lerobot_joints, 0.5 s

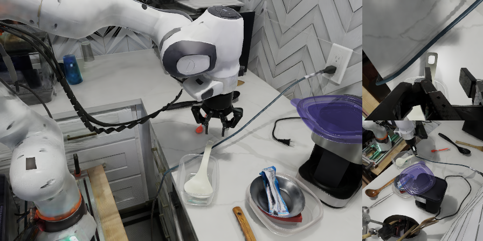R joints -2 -20 -11 -136 6 121 114, 455 -76 142, 10 13 -99, 77 -64 -1, 43. Camera 118 -554 592, 35 74 -58, 90 -44 -2
{"j1.pos": -2.2, "j2.pos": -20.3, "j3.pos": -10.8, "j4.pos": -136.1, "j5.pos": 6.1, "j6.pos": 121.0, "j7.pos": 114.1, "grip.pos": 49}

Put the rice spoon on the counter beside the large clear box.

{"j1.pos": -3.5, "j2.pos": -23.9, "j3.pos": -11.3, "j4.pos": -138.6, "j5.pos": 7.0, "j6.pos": 120.5, "j7.pos": 116.5, "grip.pos": 49}
